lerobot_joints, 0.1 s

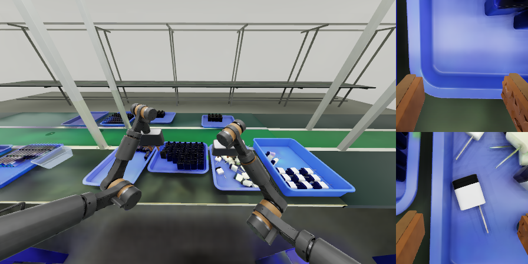R joints 158 -117 58 77 2 -122 -139, 551 -139 167, 40 1 -91, 1 -100 -1, 47. L joints -146 -110 109 -84 4 126 -26, 606 263 170, 21 0 -98, 1 -100 0, 37. Base. Camera 96 0 613, 85 0 -53, 1 -100 0
{"right_j1.pos": 157.9, "right_j2.pos": -117.4, "right_j3.pos": 58.5, "right_j4.pos": 76.7, "right_j5.pos": 1.6, "right_j6.pos": -122.3, "right_j7.pos": -138.6, "right_grip.pos": 65, "left_j1.pos": -146.0, "left_j2.pos": -110.1, "left_j3.pos": 109.2, "left_j4.pos": -83.8, "left_j5.pos": 3.7, "left_j6.pos": 125.9, "left_j7.pos": -25.6, "left_grip.pos": 51, "forward.pos": 0.0, "left.pos": 0.0, "turn_left.pos": 0.0}

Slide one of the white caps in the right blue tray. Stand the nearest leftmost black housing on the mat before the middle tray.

{"right_j1.pos": 157.9, "right_j2.pos": -117.4, "right_j3.pos": 58.5, "right_j4.pos": 76.7, "right_j5.pos": 1.6, "right_j6.pos": -122.3, "right_j7.pos": -138.6, "right_grip.pos": 64, "left_j1.pos": -146.0, "left_j2.pos": -110.0, "left_j3.pos": 109.2, "left_j4.pos": -83.8, "left_j5.pos": 3.7, "left_j6.pos": 125.9, "left_j7.pos": -25.6, "left_grip.pos": 51, "forward.pos": 9.5, "left.pos": -1.1, "turn_left.pos": 0.0}
